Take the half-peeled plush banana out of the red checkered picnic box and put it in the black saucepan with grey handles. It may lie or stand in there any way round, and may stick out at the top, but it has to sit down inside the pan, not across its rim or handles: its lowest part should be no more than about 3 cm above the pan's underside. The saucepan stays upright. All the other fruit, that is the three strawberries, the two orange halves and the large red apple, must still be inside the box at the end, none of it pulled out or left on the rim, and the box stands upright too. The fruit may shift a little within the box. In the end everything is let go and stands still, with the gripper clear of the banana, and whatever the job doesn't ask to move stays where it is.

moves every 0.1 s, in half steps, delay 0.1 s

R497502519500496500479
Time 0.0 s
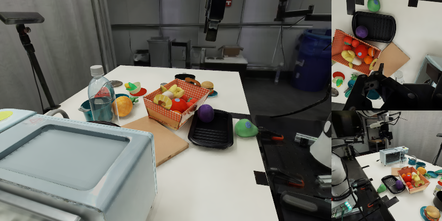C530 R525525371493600506489505401088e649451361

R493504539500492503479
R489510567502486504483
R484516589502480507492
R486518583502482507500
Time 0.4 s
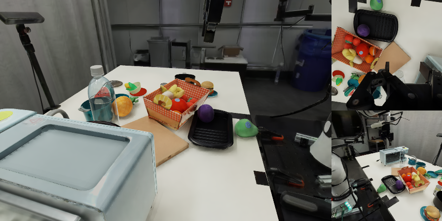C530 R524525377492600505493504400067e649451363

R486522586502478507500
R485526588503474508500
R484528595505472510500
R488522575505478507500
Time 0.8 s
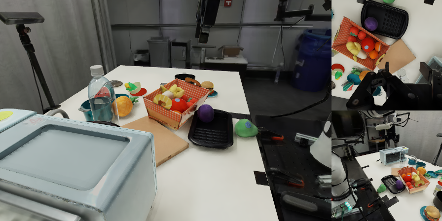C530 R522528389488599503504504400067e647450365

R488526575505476507500
R486528578505472510500
R484534589505468512500
R491528572505476510500
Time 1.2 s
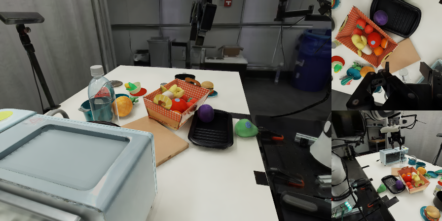C530 R520532400484599502517505402067e645450367

R491532572503474508500
R487534573505470510500
R484538579504468511500
R483544583502466513500
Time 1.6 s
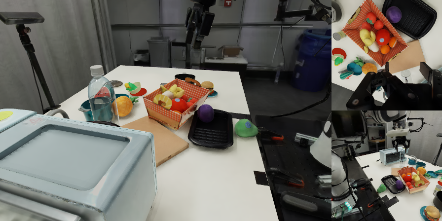C530 R519537412480598502530508405067e642450370

R482548582501466511500
R480550581501466511500
R478552577501466511500
R474554576501464514500
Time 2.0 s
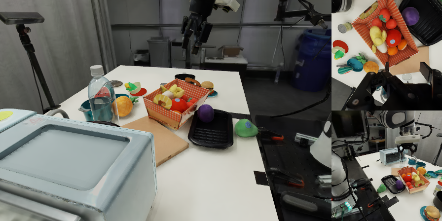C530 R518544424475597499545510411067e637450373

R473554577502464513500
R474536557502474510500
R474538557502476510500
R470542559502474510500
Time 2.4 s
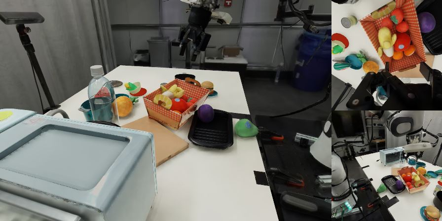C530 R517552434472596494557512418067e629450377

R471552567504472511500
R476542558503478508500
R477544554505482507500
R476540546505484507500
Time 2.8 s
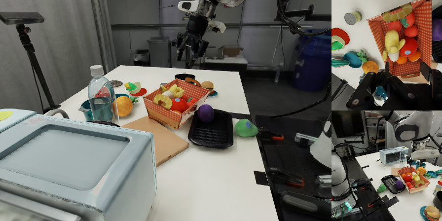C530 R516560441469595491565514425067e621451379

R477538541505484507500
R479534540503486505500
R483526535503490505500
R484522531503492505500
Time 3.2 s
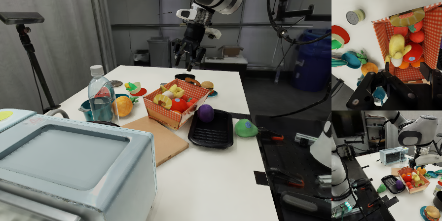C530 R514566445468594489570515430067e615453381

R486516528503494505500
R489514525503494505500
R491514526503496505500
R492514525503496505500
